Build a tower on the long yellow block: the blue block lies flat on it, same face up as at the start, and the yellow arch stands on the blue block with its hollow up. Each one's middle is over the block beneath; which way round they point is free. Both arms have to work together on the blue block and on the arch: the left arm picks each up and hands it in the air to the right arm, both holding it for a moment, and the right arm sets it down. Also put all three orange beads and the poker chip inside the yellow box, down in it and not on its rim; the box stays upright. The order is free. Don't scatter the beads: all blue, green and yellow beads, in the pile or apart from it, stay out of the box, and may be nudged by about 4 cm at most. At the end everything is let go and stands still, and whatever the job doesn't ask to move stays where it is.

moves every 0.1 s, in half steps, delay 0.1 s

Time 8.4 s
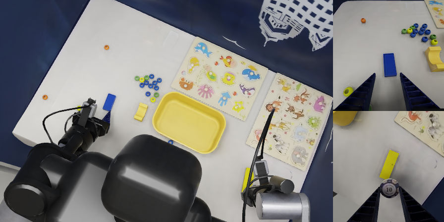C576 R569827267496597525599500516040e565769191 L442840340534558574591500459052e392769235

R457486562502482499490e556492563
R470490541502486499490
R468494542500486500490
R462498552500484500490e533498564 Le490498507
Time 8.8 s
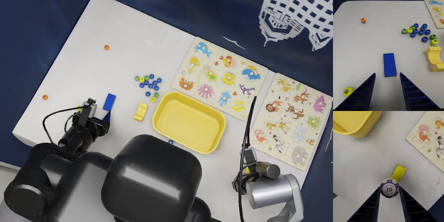C576 R562825277493597525597500526039e573768201 L442840340534558574591500459052e392769235

R454496564503484501490e537494573 Le490496507
R471498539502488499490
R470498541502486499490
R462500554500484500490e516496572
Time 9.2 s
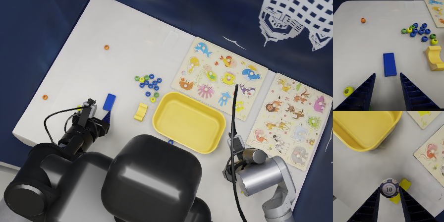C576 R554825286491597524594500535039e578768214 L442840340534558574591500459052e391769235

R454496564502482499490e517492584
R471498543502488499490
R468498542502488499490
R462498552500484500490e503492571
